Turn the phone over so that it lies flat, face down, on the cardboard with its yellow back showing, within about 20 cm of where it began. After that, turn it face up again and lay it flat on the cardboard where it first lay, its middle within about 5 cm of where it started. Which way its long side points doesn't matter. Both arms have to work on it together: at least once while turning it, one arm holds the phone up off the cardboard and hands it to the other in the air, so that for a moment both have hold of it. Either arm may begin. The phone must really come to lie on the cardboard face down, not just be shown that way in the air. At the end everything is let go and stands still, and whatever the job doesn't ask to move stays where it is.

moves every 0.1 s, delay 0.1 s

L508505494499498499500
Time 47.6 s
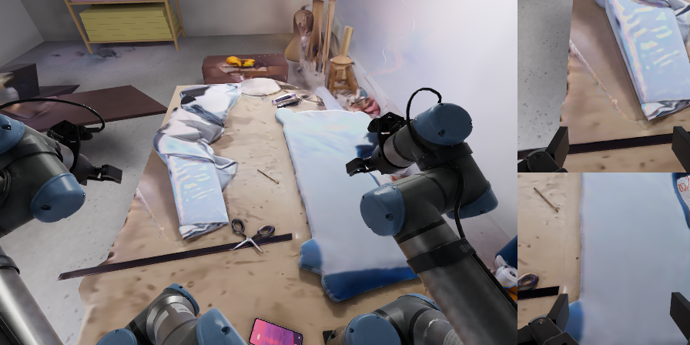C546 R572631371497587549600500506087 L385628363495587549600501507087

L516510489498496499500
L531518479497492498500
L539523473496490497500
L549529465496487496500
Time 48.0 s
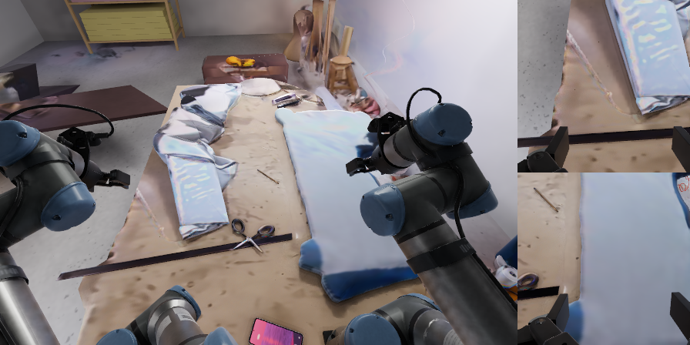C546 R572631371497587549600500506087 L395633358494589546599499515087

L554533462495486496500
L557535460495485496500
L557535460494485496500
L557535460494484496500
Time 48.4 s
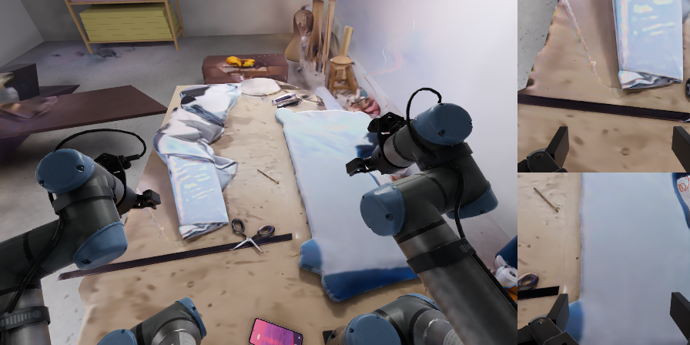C546 R572631371497587549600500506087 L415646344491592538594495533087

L557535460494484496500
L557535460495485496500
L556536460495485496500
L557537460494485496500
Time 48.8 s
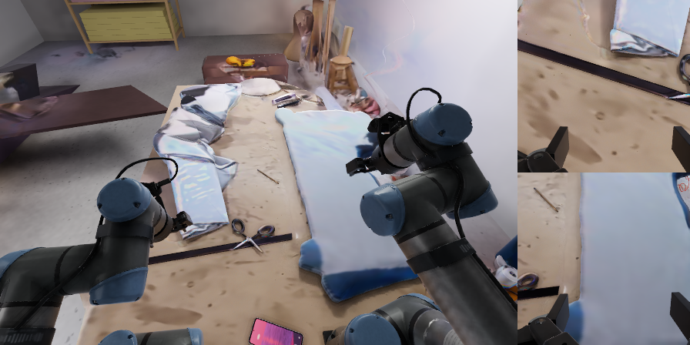C546 R572631371497587549600500506087 L436658331490595530586493551087

L557538461494484496500
L556538461494485496500
L556539461495485496500
L555539461494485495500
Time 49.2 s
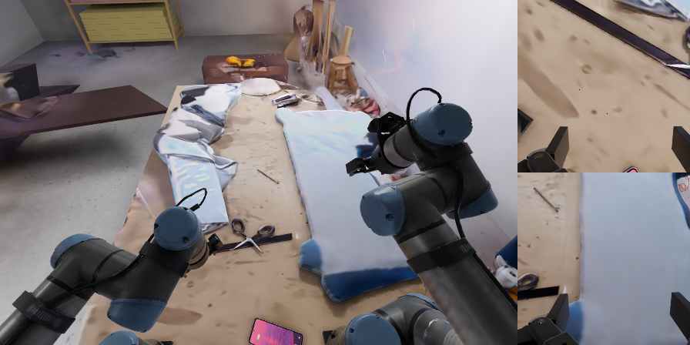C546 R572631371497587549600500506087 L457672317490597521574493567087

L555540461494485495500
L555541461494485495500
L555543461494485496500
L553545462494484496500
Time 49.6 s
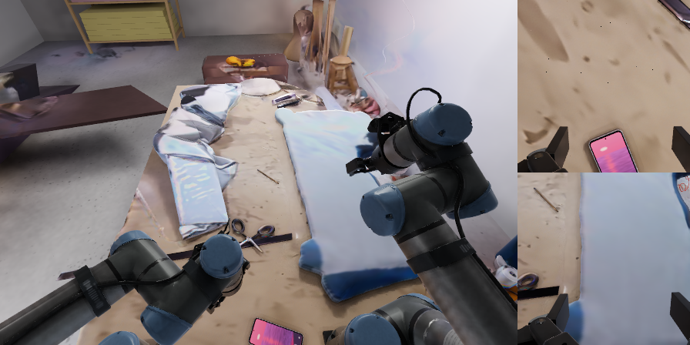C546 R572631371497587549600500506087 L477687304493599513560494580087

L552546463494485496500
L549550465494485496500
L546553467494485496500
L533553476495486497500
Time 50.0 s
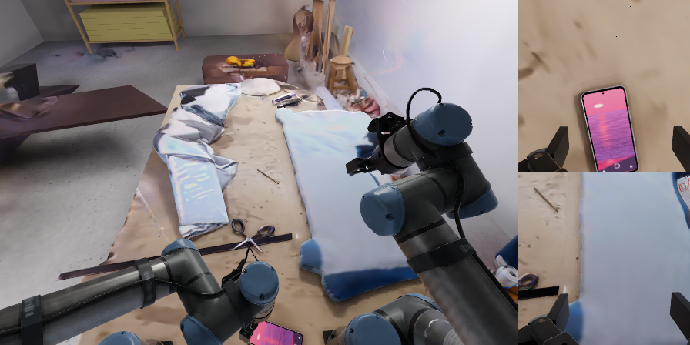C546 R572631371497587549600500506087 L495704293497600505543497590087

L523551483496488497500
L510539493497492498500
L505529496498495498500
L501512499
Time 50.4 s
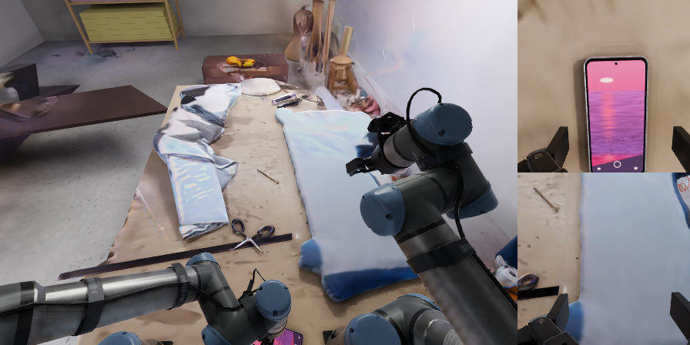C546 R572631371497587549600500506087 L502719289500600500532500595087

L500505499
hold
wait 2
L501507501
L501514501
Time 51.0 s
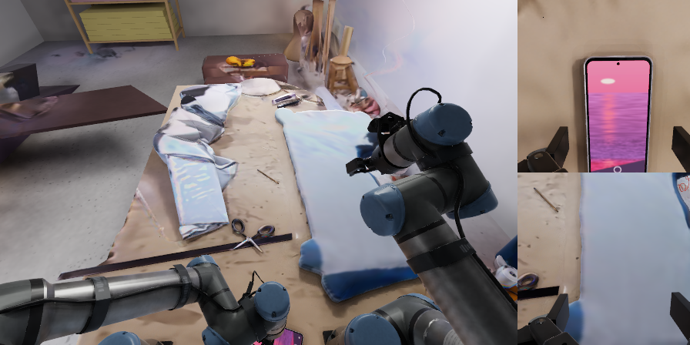C546 R572631371497587549600500506087 L502721289500600500531500595087

L501529501
L500538501
L499536501
L499526501
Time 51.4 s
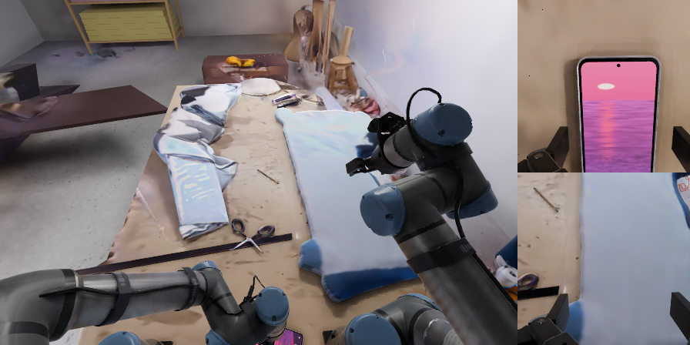C546 R572631371497587549600500506087 L502732289500600500531500595087

L500515500
L500512500
L500506500500500500460
L500502500500500500460
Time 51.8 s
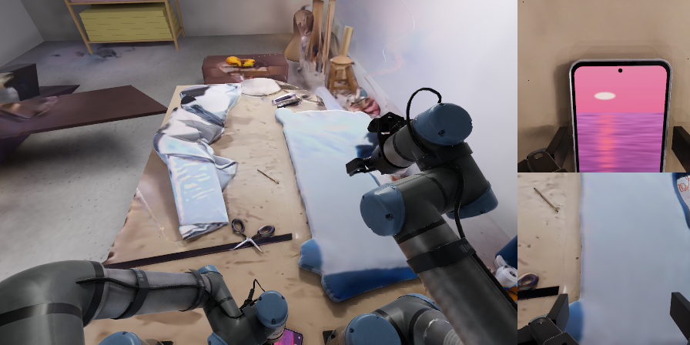C546 R572631371497587549600500506087 L502737289500600500531500595086

L500499500500500500460
L500499500500500500460
L500500500500500500460
L500500500500500500460
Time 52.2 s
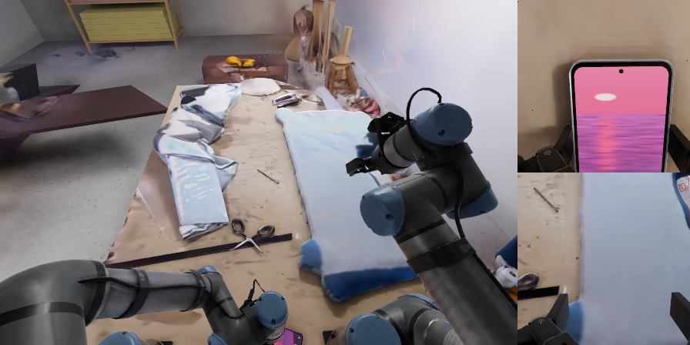C546 R572631371497587549600500506087 L502736289500600500531500595079

hold
R494500499499501503500 L500493500
R488499498497501507500 L500487500
R476498497494503513500 L499468505
R469498497493503517500 L498456509500500499490
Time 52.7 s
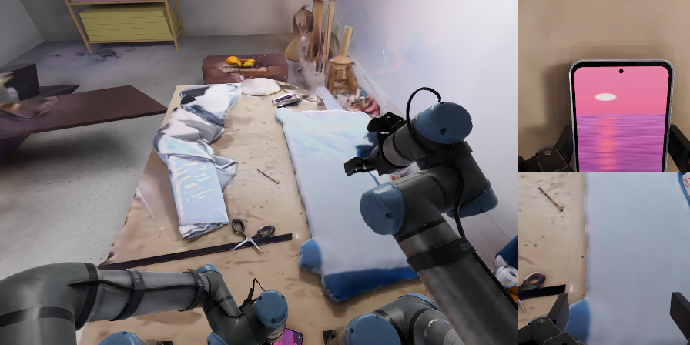C546 R568631370491588546600508505087 L501732289500600500531500595079

R459497495491505523500 L495440523501503491490
R454497494490505526500 L492435532502506485490
R450495495488506528500 L488434542503509477490
R449496495488506528500 L488438543503510474490
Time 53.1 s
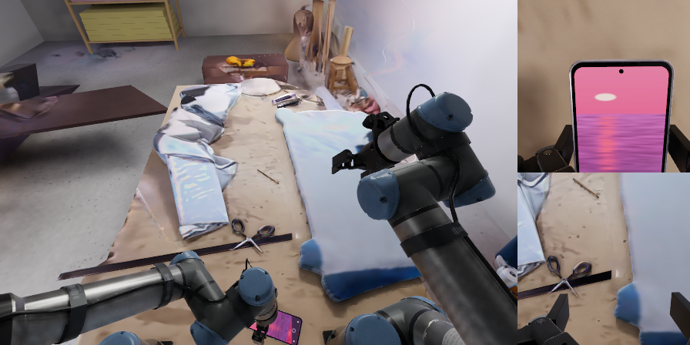C546 R552630367467588535593537496087 L499710299515599502536492593079

R449495495488506529500 L487442546503511472490
R449496494489506529500 L487442547504511472490
R449496495488506529500 L486443549504511472490
R449496495488506528500 L486444549504511471490
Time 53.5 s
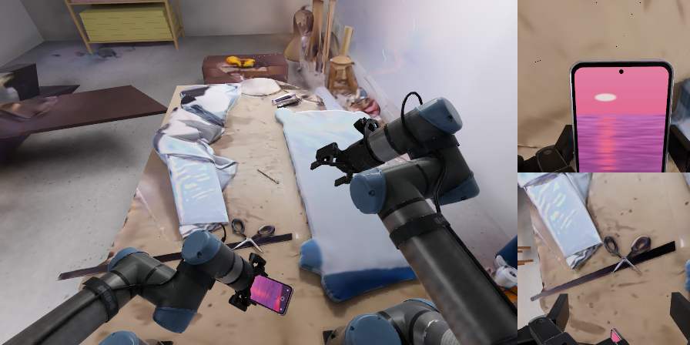C546 R534628365440576525574565481087 L493689316549587503543473586079

R449496496488506528500 L486444551503511471490
R449497496488505528500 L485444551504510472490
R449496496488505529500 L485445552504510472490
R449496496488505529500 L485446552504511472490
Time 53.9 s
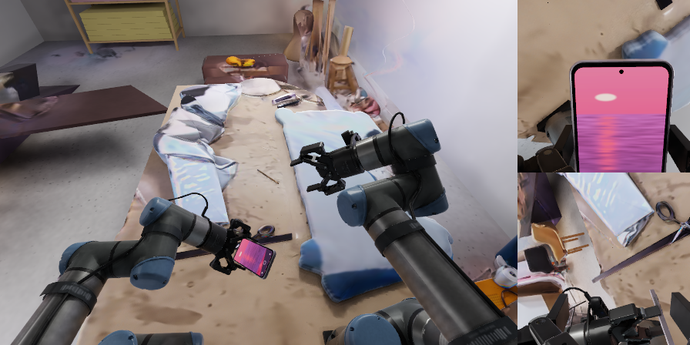C546 R516626363418554520545582465087 L487669333576565499541453578079

R449496496488506528500 L484446553503511471490
R449497498487506528500 L484446553503511472490
R450497499487505528500 L483446553504510472490
R451497501488505528500 L483447553504511472490
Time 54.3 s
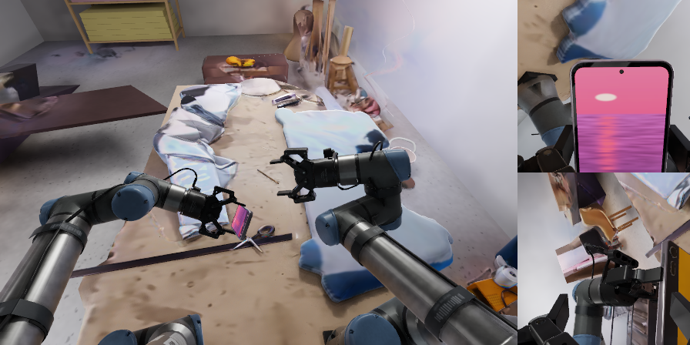C546 R498624361405526520512585449087 L481649352593535489532436570079

R459498503490504523500 L484452549503510473490
R465499505491504520500 L485456546503510475490
R477500505494503513500 L489467535502507481490
R483501503496502510500 L491474527502505486490
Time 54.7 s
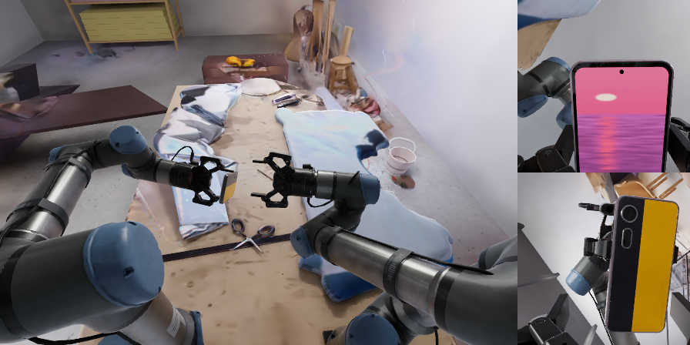C546 R484624362403503523488578439087 L475633368598505479518425563079

R492500502498501504500 L496488512501503493490
R496501501 L498495505501501497490
hold
hold
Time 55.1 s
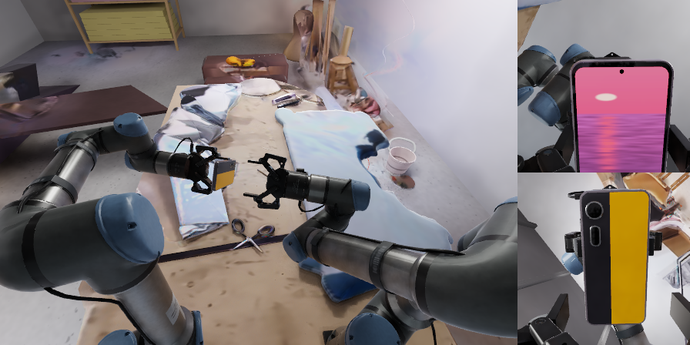C546 R483624362403500524485576437087 L474630371597500477515423562079

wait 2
R493500502
R487501503
R473501507
R464501510
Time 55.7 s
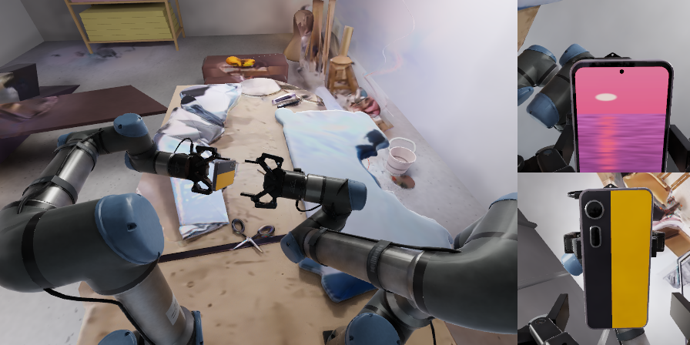C546 R479624363403500524485576437087 L474630371597500477515423562079

R466501510
R476501507
R486501504
R489500503
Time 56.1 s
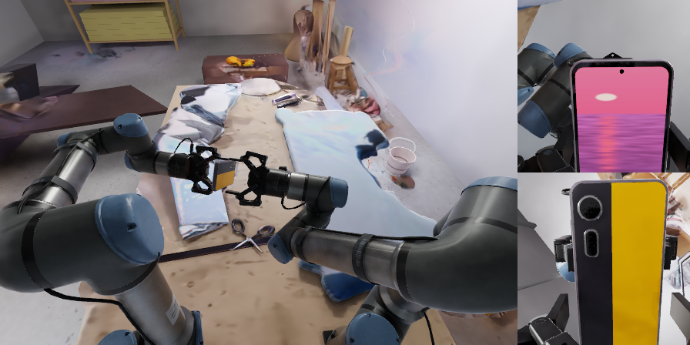C546 R469624365403500524485576437087 L474630371597500477515423562079

R494500502501500500460
R498500501501500500460
R500500500501500500460
R500500501500500500460
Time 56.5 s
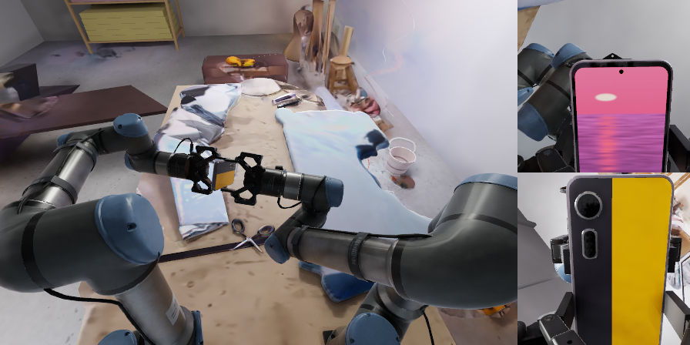C546 R467624366403500523485577438079 L474630371597500477514423562079

R500500501500500500460
R500500500500500500460
hold
hold
L500500500500501500514
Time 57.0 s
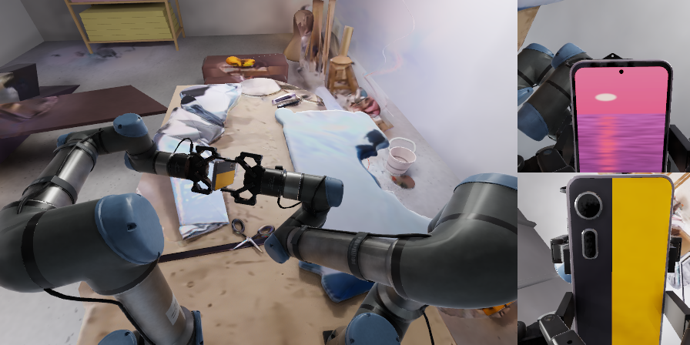C546 R467624366403500523485577438079 L474630372597500477514423562079

L499500500500501500508
R501500500 L493500502500501500508
L486500504500500500506
R508502496 L469500510
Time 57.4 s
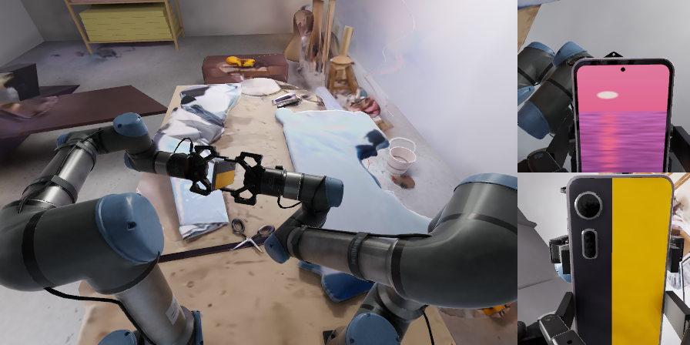C546 R467624366403500524485577438079 L472630372597500476515423562087

R514504493 L457500513
R521518481501499498490 L446500516
R521531471501498496490 L445500516
R519547460503493487490 L457500513
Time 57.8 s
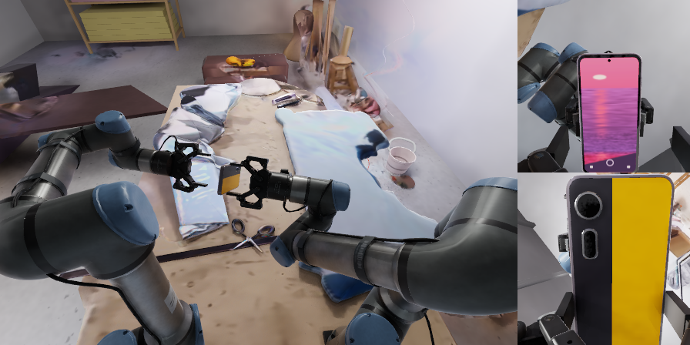C546 R473630360403502523487578438079 L455629376597500476515423562087

R515552457504490479490 L470501510
R512555456506486472490 L487501505
R511554458507486470490 L494500503
R509553459507485470490
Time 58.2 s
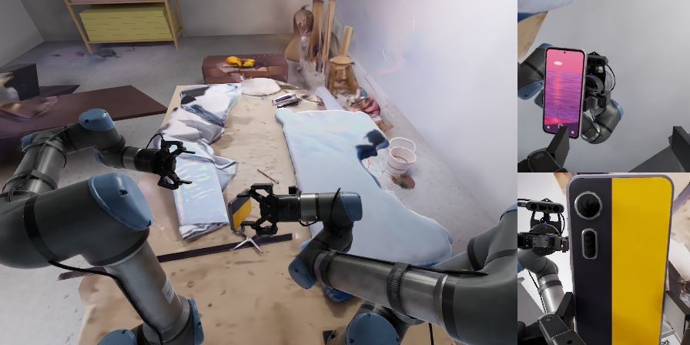C546 R479649346405530510520581444079 L447630378597500476515423562087

R508554459507485470490
R507555460507485470490
R507555461507485469490
R507555462507485469490
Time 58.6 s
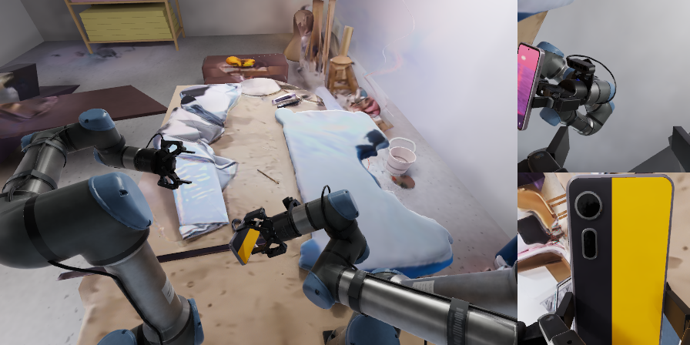C546 R482669331423563498558570459079 L447629378597500476515423562087

R507555463507485470490
R506555464507485470490
R506555465507485470490
R506556466506485469490
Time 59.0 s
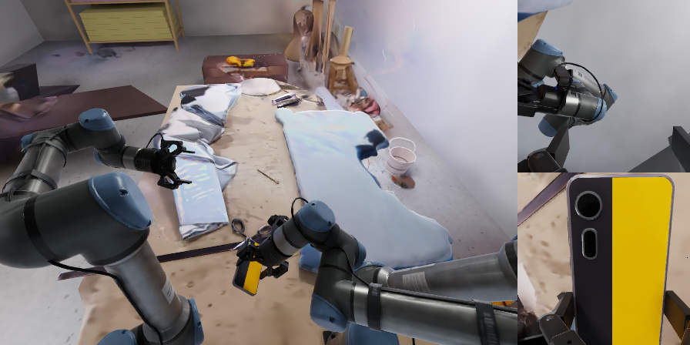C546 R486690318453588494587545479079 L447629378597500476515423562087

R505557467506485470490
R504560468506486470490
R504562470506486471490
R503564474505490479490
